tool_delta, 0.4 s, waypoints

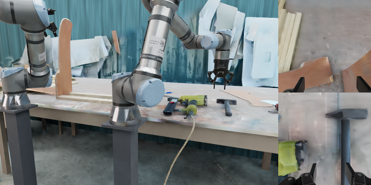R 471 204 1177, 4 99 11, 94 0 -35, 53. L -640 -109 1535, 18 86 47, 93 1 -37, 88. Camera 328, 0 20 98, 100 0 0

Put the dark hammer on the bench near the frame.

R507550549500499500501
